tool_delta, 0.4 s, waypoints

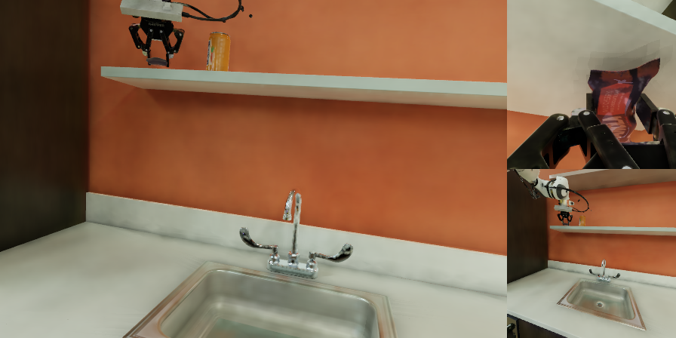R -271 -139 959, -7 84 53, -99 -1 -11, 42. Camera 402, 1 15 99, 100 -7 0

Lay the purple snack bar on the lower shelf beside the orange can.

R501493519500501498459
